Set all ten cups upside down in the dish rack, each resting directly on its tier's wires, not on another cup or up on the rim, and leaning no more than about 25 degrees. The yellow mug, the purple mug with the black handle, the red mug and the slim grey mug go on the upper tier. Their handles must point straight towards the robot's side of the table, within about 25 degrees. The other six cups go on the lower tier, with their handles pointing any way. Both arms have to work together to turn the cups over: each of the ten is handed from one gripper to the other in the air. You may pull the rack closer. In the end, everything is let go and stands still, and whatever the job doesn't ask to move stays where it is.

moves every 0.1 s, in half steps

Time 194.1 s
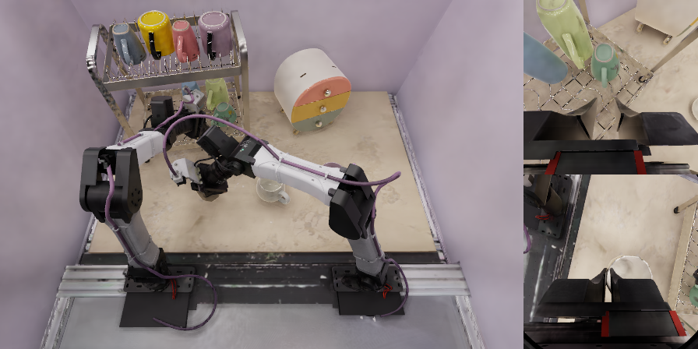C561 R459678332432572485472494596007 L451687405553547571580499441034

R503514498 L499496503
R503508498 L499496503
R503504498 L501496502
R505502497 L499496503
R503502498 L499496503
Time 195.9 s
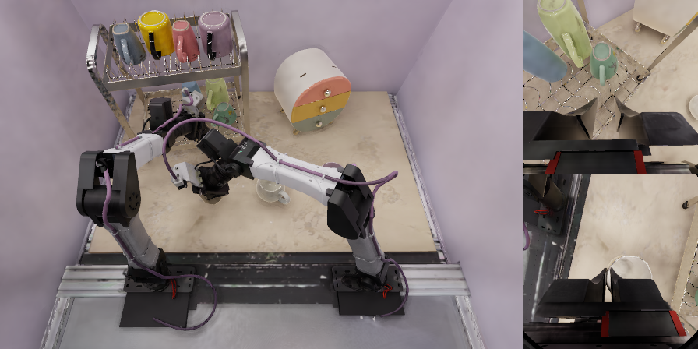C561 R461681331436575483470495595007 L451684401553545572580500441034

R540450501531494490493 L494458421504494500500
R548436506542492488493 L496464420503494498500
R555432509551488488493 L502480426499492498500
R558438511556488484493 L504488434493490497500
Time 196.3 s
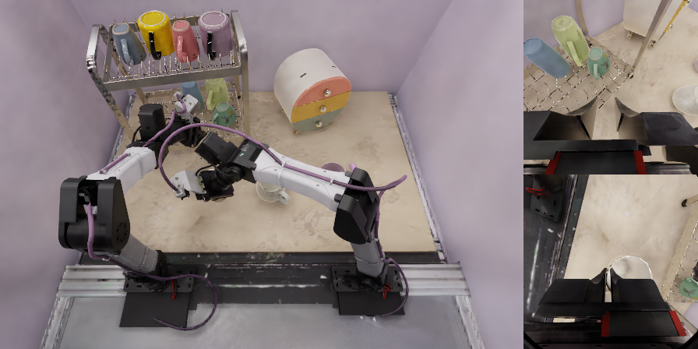C561 R465678329441580490465486592007 L451676391553540575581503441034

R560456515557486479493 L511490449489490497500
R564474520557488475493 L519496454485490498500
R562486525558488472493 L523502458477490497500
R563490530558488469493 L523506460475490497500
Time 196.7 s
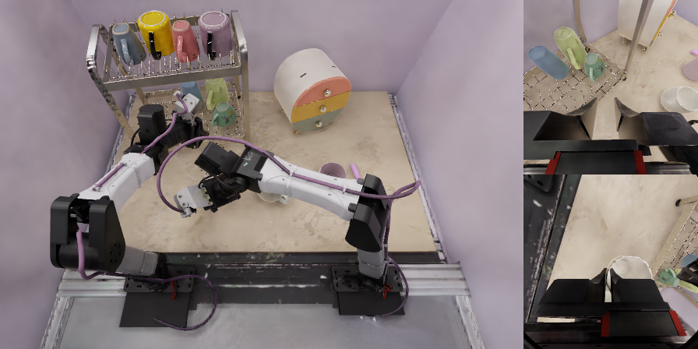C561 R472676328451587504452469582007 L455668385552539576582502442034

R559484532561488470493 L523502465473490498500
R557478536562488471493 L524488474475490497500
R553474538562488471493 L528472476476490496500
R553472540562490471493 L529466475475490497500
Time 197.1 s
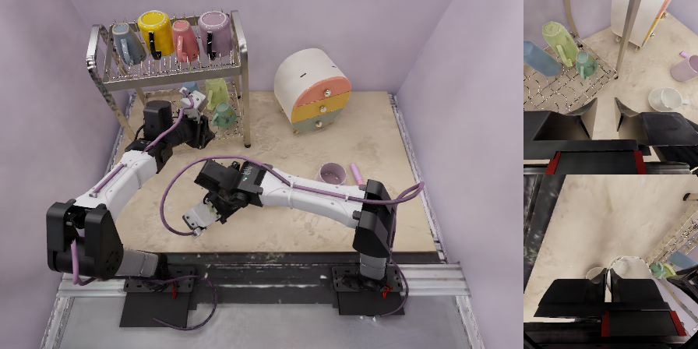C561 R478678328463591519439461568007 L461664381553544573582496443034

R549470545564490470493 L531468470472490496500
R549470545564492470493 L530470465467490496500
R547466546566492469493 L529474459465490496522
R545462547567492471493 L527474453462490495522
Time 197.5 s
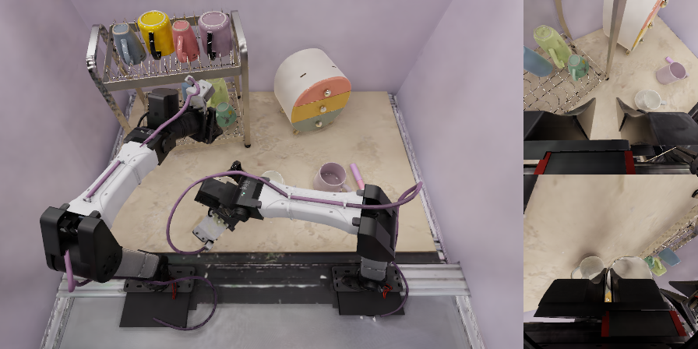C561 R482681329475590535426459553007 L468656378554548569582489444048

R547456546567492471493 L528476446460490496516
R547452546568492470493 L527478441458492497500
R549448545568494470493 L525482433457492498500
R549446545570494469493 L523486430455492499500
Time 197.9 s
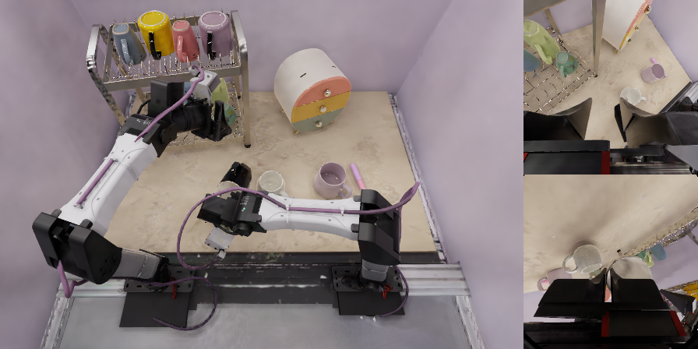C561 R487682330484584551415461536007 L474646371556554563581479446056

R551444541570494469493 L521494424451492500500
R552440539570494469493 L520500418449492501500
R552436536572496468493 L518510414448492503500
R553432533572496468493 L516520411447492505500
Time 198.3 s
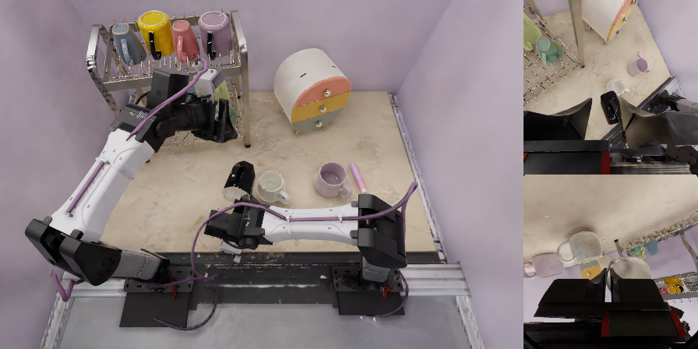C561 R492683332491574566407470521007 L479640360558561554580468449056

R554432530572496468493 L513530406445494506500
R556430527573496467493 L510534405446494507500
R556426522570498469493 L505538408447494509500
R549424519568500473493 L503538414451496509500
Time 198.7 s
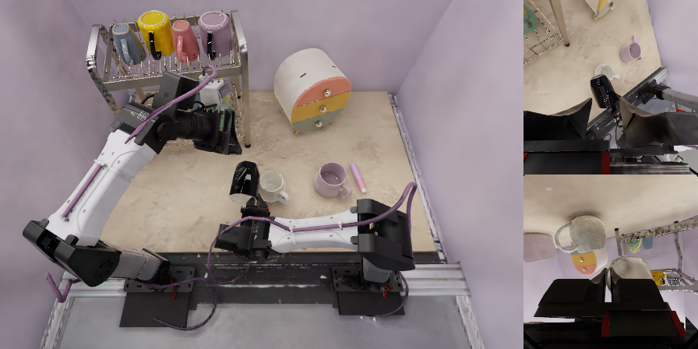C561 R498683332495561579402483507007 L482641348558571541580459456056

R543422516562502479493 L499532426459496509500
R535426516553506487493 L497526448469496507500
R534428514549508489493 L497522453474498507500
R533430512546508491493 L497518457477498505500
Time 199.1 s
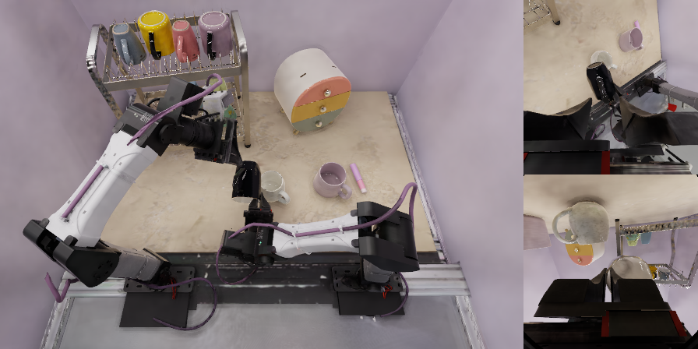C561 R500681332496552585400490502007 L482644342556576533581457461056

R537434510546508491493 L498518459477500505500
R536438509543508490493 L498516459479500504500
R533436508542508493493 L498518462479500504500
R533436508541508494493 L498518462482500504500
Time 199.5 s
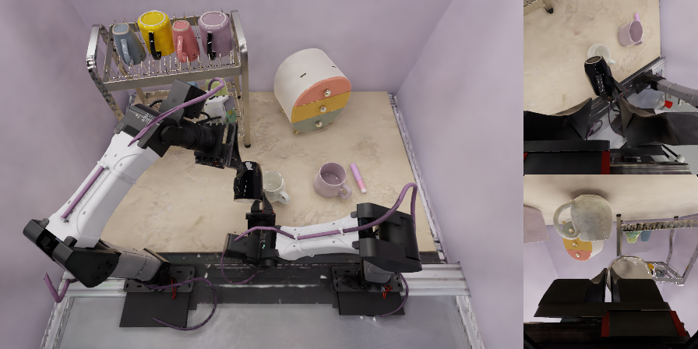C561 R502680332497546589400496499007 L483644338556578528581454464056

R535438507541508494493 L498520462480500505500
R532438506541510494493 L496520463480500505500
R530438507537510496493 L495522468483498506500
R526440508534512498493 L493522474484498505500
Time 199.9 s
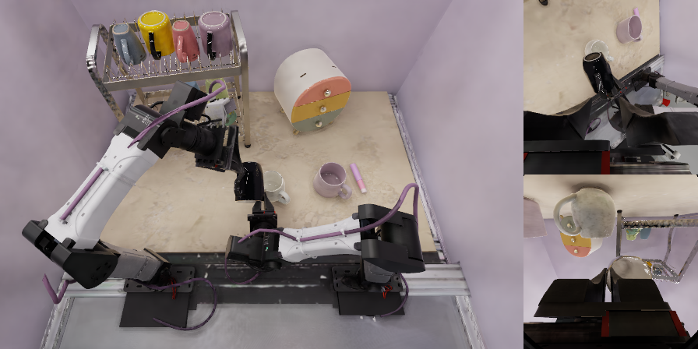C561 R503680332497542591400499497007 L484644335557578526581453465056

R526444508532512499493 L494520478485498507500
R526444508531512500493 L492522479485498507500
R526444508531512500493 L493524481485500507500
R526448508531512500493 L492524484485500507500
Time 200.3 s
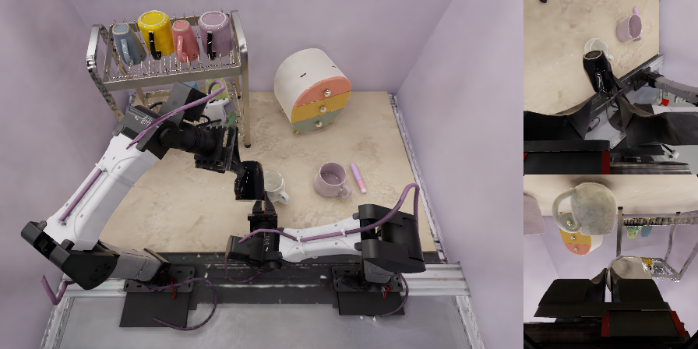C561 R503678332497540592400499498007 L483644335556579525581453466056

R525452506526510500493 L493522485487500506500
R522462505523510500493 L495518489491500505500
R516472504518508498493 L499514494495500503500
R511480503513506499493 L502508499
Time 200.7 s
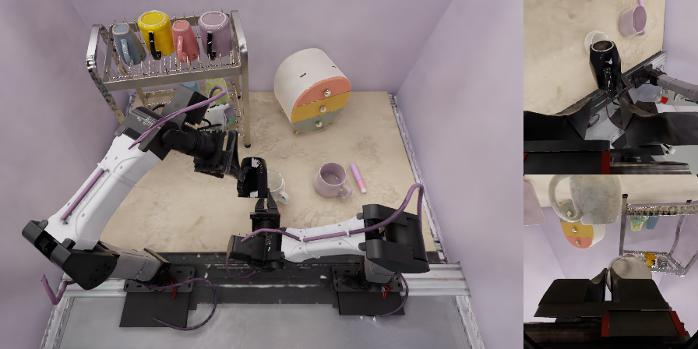C561 R505674333500533595400498500007 L483647332555581522582453468056

R507488503511504498493
R503494501506502499493
hold
hold
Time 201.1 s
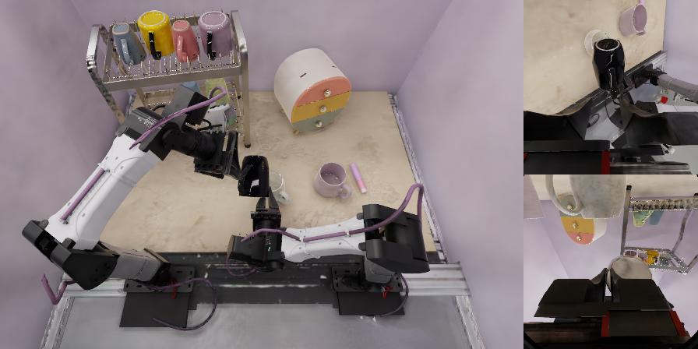C561 R506672333501529596400499502007 L483647332555581521582453468056

R498504501
R498506501
R498506501
R497504499
R497504499
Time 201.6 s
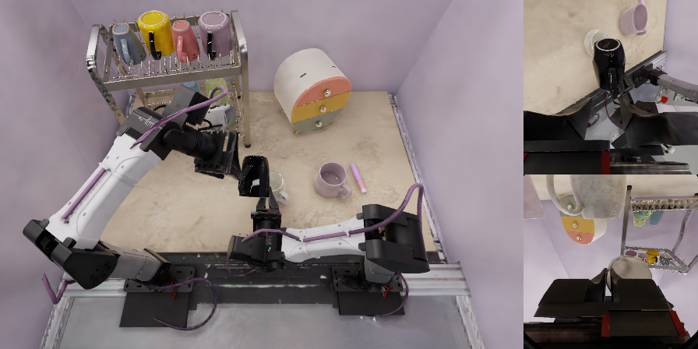C561 R506672333501528596400499502007 L483647332554581521582453468056

R497504499
R497502499
R497502499
R497502499 L508494498497496507500
R497502499 L516488495493490516500
L521482492490486522500
L517478490489482528500
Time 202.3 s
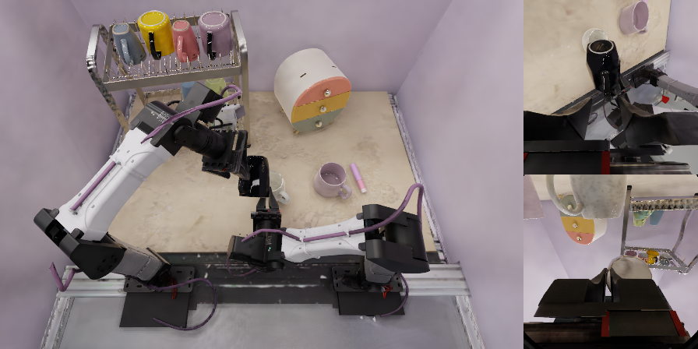C561 R506672333501528596400499502007 L488646332550585519585457470056

L507504493492482521500
L501528497494486518500
L497544502496488512500
L496536505498492508500
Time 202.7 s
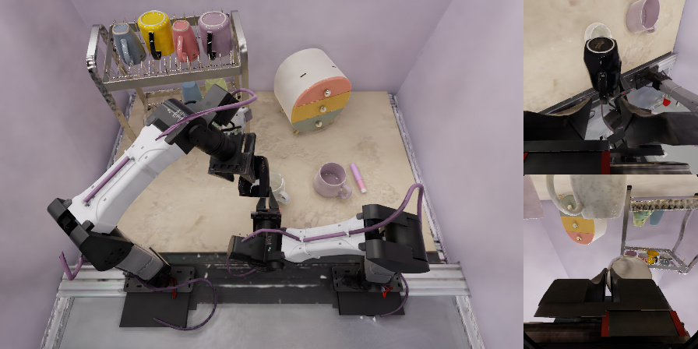C561 R506672333501528596400499502007 L490649331542589518589463475056

L504526510502494503500
L507520512
L507522512
L506520510
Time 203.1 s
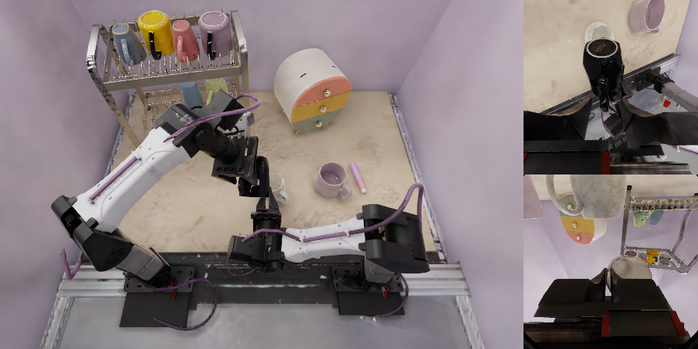C561 R506672333501528596400499502007 L491653332542589518590463476056

L506518510
L505516509
L505516509
L502516508
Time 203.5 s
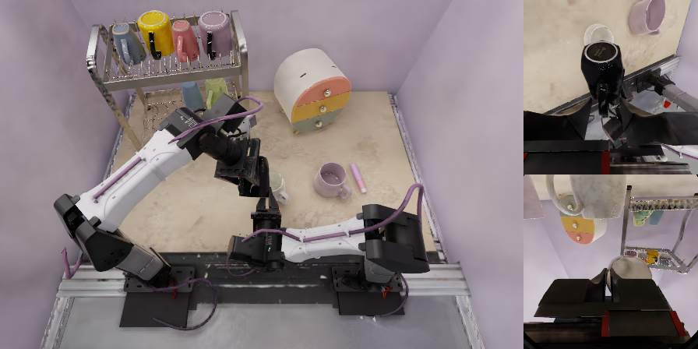C561 R506672333501528596400499502007 L492655332542589518590463476056

L501512506
L499510505
L496506505
L496504505
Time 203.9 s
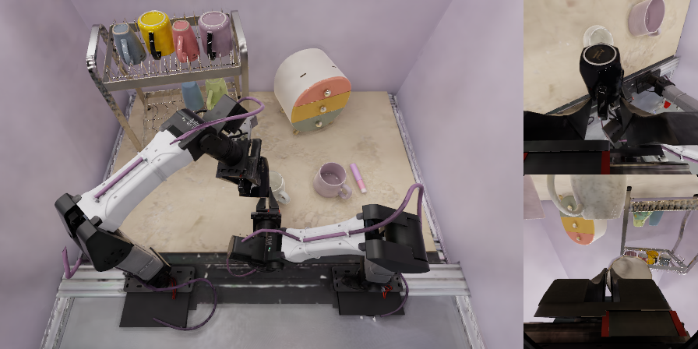C561 R506672333501529596400499502007 L493656333542589519589462476056

L495506503
L495506503
L495506503499498503460
L497502502499498503460
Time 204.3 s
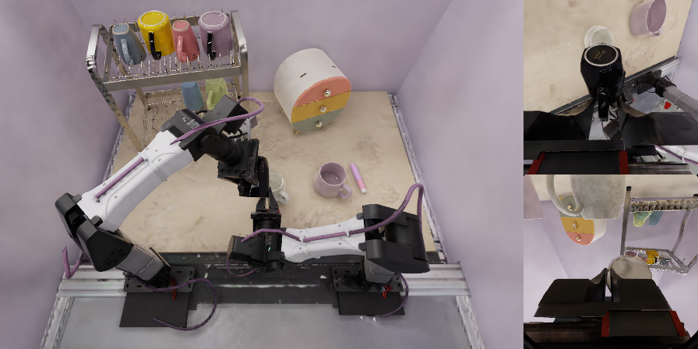C561 R506672333501529596400499502007 L492657333541589520590464477032

L498500501500498500460
L503498501499500498481
L505498497498502497487
L505498497500504496487
